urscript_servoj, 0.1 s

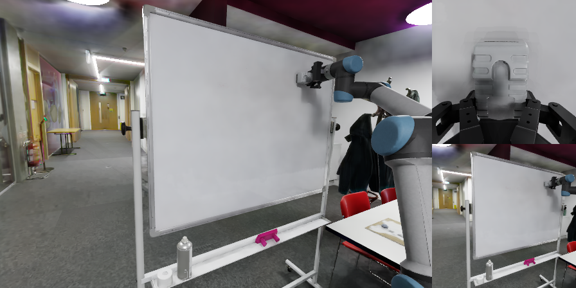R joints -211 -68 42 -151 -75 -91, 744 -222 867, 96 -28 -4, 4 -1 100, 52. Camera -25 797 639, 87 -48 -14, -48 -88 3
servoj([-3.6902, -1.1910, 0.7270, -2.6342, -1.3110, -1.5830])
rq_move(99)

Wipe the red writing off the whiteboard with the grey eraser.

servoj([-3.7232, -1.1648, 0.6876, -2.6193, -1.2941, -1.5905])
rq_move(219)
